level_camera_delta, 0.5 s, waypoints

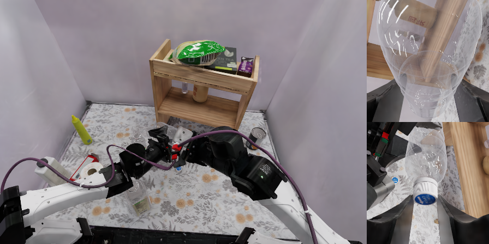R 42 512 344, -61 45 65, 41 -53 74, 29. L -35 568 429, 67 6 74, 27 91 -32, 55. Camera 866, 2 75 66, 100 -3 0

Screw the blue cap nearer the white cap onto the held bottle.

R502502501474519527471 L498498500500500499460
